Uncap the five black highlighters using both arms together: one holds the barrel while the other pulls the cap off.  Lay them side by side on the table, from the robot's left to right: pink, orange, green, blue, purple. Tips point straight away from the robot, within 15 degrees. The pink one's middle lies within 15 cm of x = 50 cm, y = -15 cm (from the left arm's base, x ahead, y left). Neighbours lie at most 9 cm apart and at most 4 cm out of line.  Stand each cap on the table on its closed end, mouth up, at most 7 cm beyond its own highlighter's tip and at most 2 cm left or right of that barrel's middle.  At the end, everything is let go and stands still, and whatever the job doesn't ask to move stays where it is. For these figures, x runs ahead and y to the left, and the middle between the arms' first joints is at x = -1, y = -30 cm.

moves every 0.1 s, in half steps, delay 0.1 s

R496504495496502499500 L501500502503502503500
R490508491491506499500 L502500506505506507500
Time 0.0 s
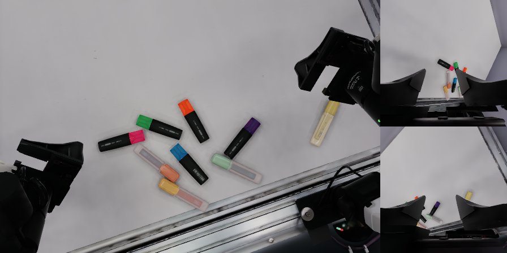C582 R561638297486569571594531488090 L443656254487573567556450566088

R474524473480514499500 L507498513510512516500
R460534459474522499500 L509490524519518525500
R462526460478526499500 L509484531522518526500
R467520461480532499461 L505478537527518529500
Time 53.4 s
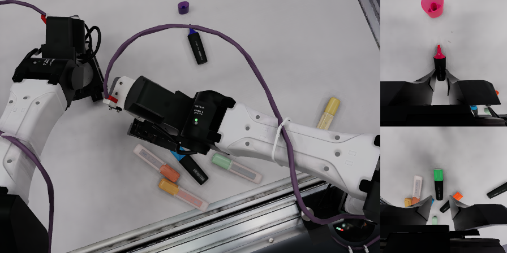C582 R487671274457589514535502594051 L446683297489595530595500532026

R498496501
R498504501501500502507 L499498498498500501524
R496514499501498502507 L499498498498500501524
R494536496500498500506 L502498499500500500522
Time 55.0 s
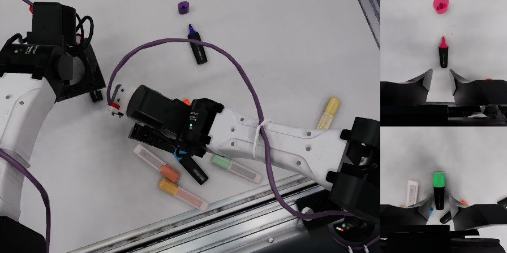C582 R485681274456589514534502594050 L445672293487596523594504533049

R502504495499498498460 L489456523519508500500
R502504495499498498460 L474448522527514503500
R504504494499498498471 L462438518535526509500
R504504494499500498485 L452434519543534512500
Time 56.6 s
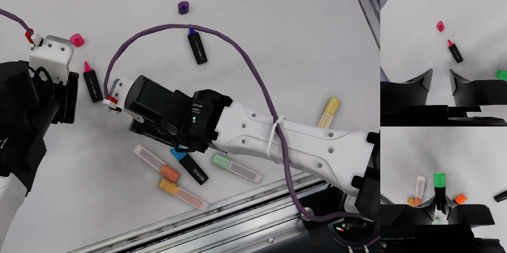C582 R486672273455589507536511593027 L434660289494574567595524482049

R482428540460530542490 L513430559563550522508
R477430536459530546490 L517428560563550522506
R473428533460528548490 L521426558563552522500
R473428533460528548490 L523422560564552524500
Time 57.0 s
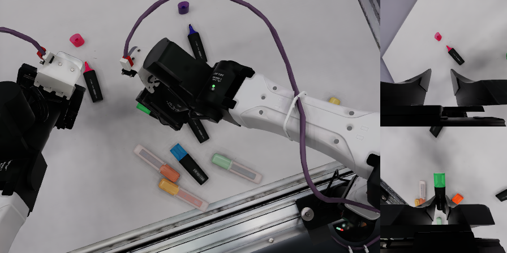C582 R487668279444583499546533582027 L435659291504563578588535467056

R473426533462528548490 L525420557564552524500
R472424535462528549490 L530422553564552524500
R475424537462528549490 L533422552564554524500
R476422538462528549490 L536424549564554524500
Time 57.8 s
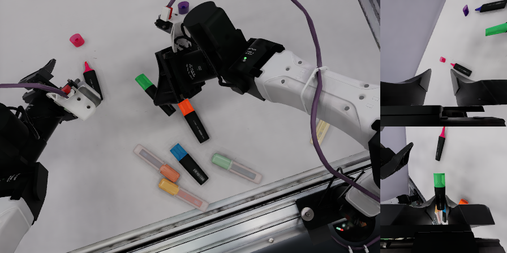C582 R484662288419558492549574546027 L442652299532534588561564453056

R480428545462526548490 L551452535557552524500
R481434547462526548490 L553452534558552526500
R483440547459526546490 L556454531558552526500
R485442548459526546490 L560456532558552526500
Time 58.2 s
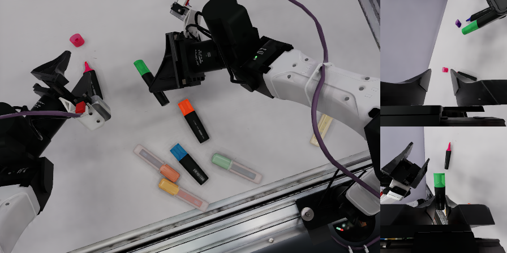C582 R483657294409541495539589525027 L448652303549523584545576453056

R486440550461528546490 L563454535560552525500
R488436551463528545490 L571450538562554525500
R488432551464528547490 L575446543564552526500
R494438543476520538490 L565442534554542519500
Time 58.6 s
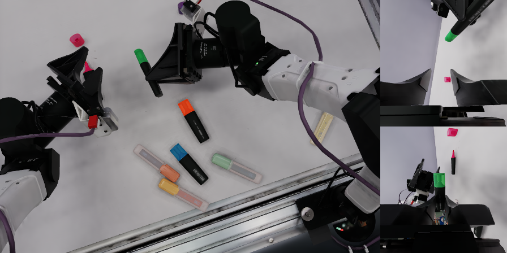C582 R481655298403526501526597500027 L455654306563516576528586458056

R496444537482518532490 L568450529549538519500
R499448534487516528490 L562456525544534516500
R499452534490516525490 L557464529543532514500
R501462533490516520490 L551472524538528512500
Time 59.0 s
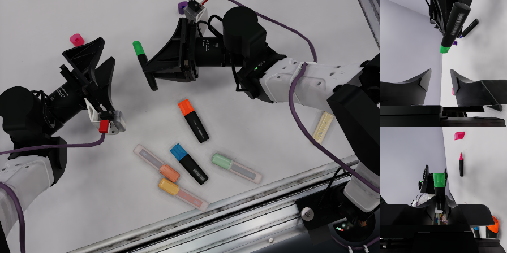C582 R480651300401514505514598487027 L463652309573510567516593468056

R503470531493514515490 L545474520533524509500
R504472528498512511490 L538470518530520506500
R503474527500512511490 L536468517528518507500
R503476527501510510490 L534472518525516506500
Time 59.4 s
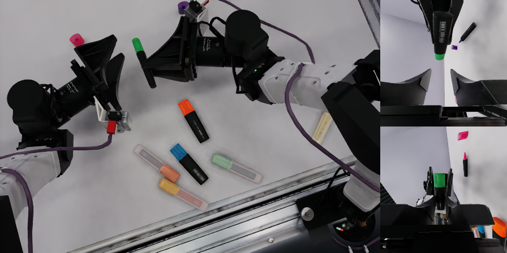C582 R480649301401510507508598482027 L468653311578508561510596474056

R505480526501510508490 L534476518525516506500
R504484522502508506490 L531478516523514505500
R502486518501506504490 L526478514520512503500
R499490509 L524476513520510501500
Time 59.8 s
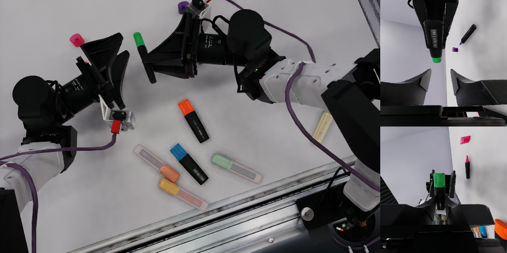C582 R480648304401507510505598481027 L470653312580508559508597476056

R497492503 L519472512520510501500
R498494501 L517472513518510502500
R498494501 L517474513517508500500
R498494501 L515474514517508500500
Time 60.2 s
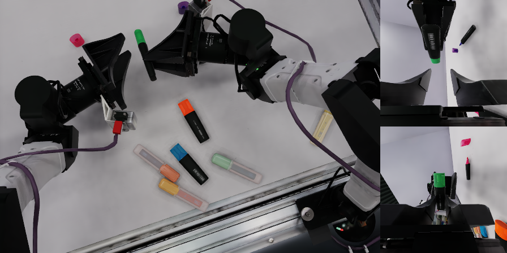C582 R481647304401507511505598481027 L471653312581508559507597478056

R498494501 L514478510515508501500
R498494501 L510486505509506501500
R498494501 L504490501506502500500
R498494501 L500494500
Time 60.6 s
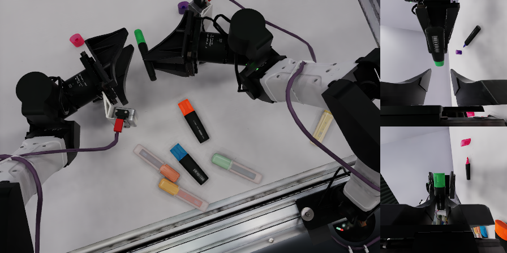C582 R481647304401507511505598481027 L473650313582504556506598483056

R497496499
L498504501
L498508501
L500508500
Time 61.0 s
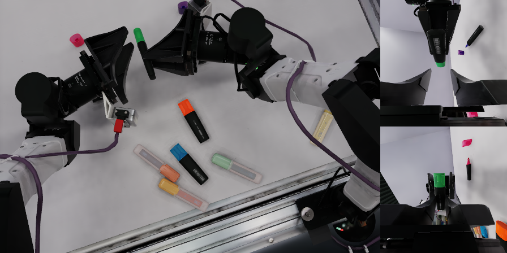C582 R480647305401506511504598482027 L473649313583503556506599486056

L500506500
L498504501
L498504501
L505504502
L512502504
L527502510496500501500
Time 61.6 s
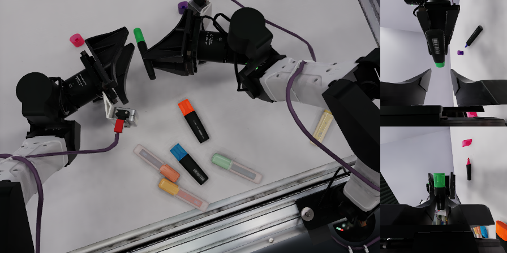C582 R480647305401506511504598482027 L474649313583503556506599486056

L537500514
L531500516
L521502516
L505506513498496501485
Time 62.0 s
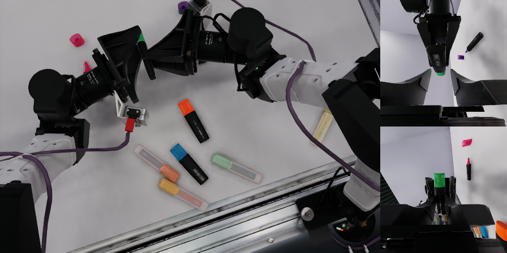C582 R480647305401506511504598482027 L480648314584503554505599486056

L496508512498496501485
L493504511498496501488
L494500508
L494496508
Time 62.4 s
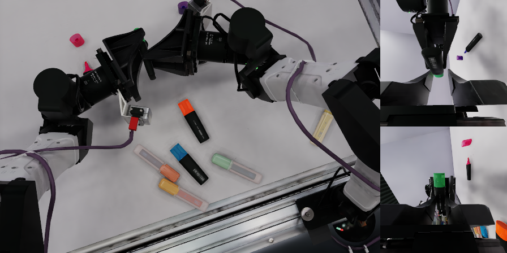C582 R480647305401507511504598481027 L480650314584504554505599484042

L494496508
L496496506
L495498504498498501467
L496500501498500501467
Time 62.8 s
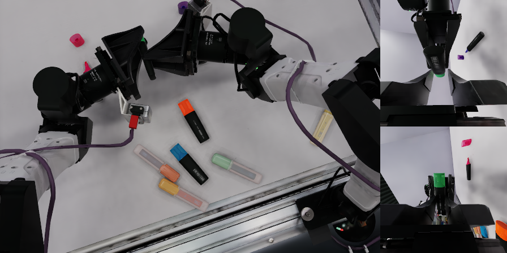C582 R480647305401507511504598481027 L480649315583504555505599485038

L498500501500500500476
R500496500 L497500499498500501483
L497500499498500501483
L497500499498500501483
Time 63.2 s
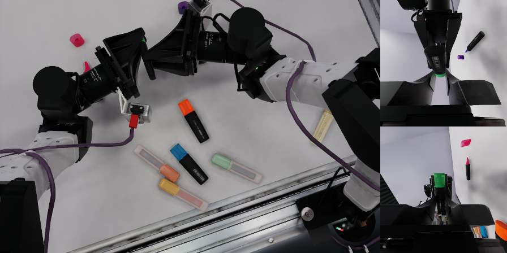C582 R480647305401507512505598481027 L480649315583504555505599485026

R503496497 L497502503
R504494492 L496502508
R508494480 L492504524
R512492468 L486508537
